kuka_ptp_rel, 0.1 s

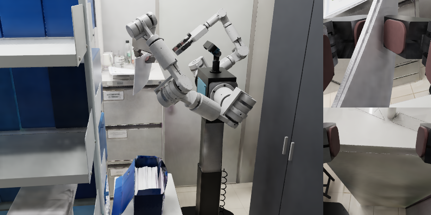R joints 149 77 67 84 -15 99 -27, 174 -513 760, 78 1 -63, 1 -100 0, 101. L joints -34 75 -27 -43 50 -94 -126, 436 15 804, 5 -82 -57, -92 18 -34, 15. Camera 517 1777 1149, -10 -93 -34, -99 10 0

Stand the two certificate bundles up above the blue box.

L: PTP_REL {A1 0.32, A2 -0.71, A3 -0.19, A4 -0.67, A5 0.01, A6 -0.18, A7 -0.07}
L: GRIP(14.0)
